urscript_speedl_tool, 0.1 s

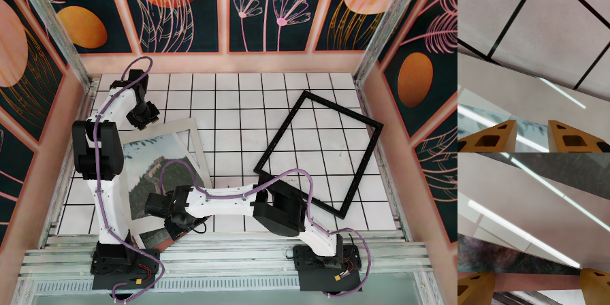R -131 930 267, -8 99 7, 82 2 58, 62. L -291 884 631, -2 97 22, 81 -11 57, 20. Camera 948, 0 87 50, 100 0 0

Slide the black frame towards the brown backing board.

speedl(in_tool([0.028, -0.006, 0.001, 0.04, -0.02, 0.06]), a=5) # right
rq_move(87) # right
speedl(in_tool([0.071, 0.112, 0.029, -0.11, 0.12, 0.69]), a=5) # left
rq_move(218) # left
